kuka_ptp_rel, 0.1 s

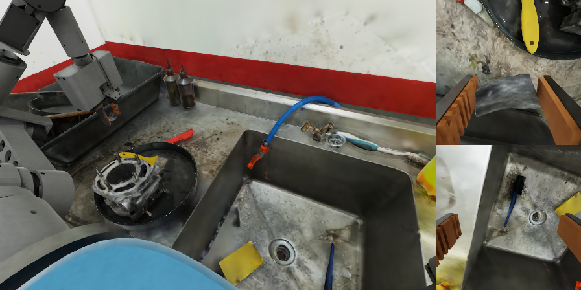R joints 36 71 -95 -60 -97 53, 311 -178 433, 0 0 -100, -44 90 0, 68. L joints -46 7 -103 -105 127 46, 289 561 463, 1 1 -100, -94 -33 -1, 39. Base. Head 36 46. Camera 93 36 788, 56 45 -70, 58 -81 -6

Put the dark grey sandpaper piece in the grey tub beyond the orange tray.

R: GRIP(68.0)
L: GRIP(34.4)
SET_base({forward 1.0, left 1.8, turn_left -0.53})
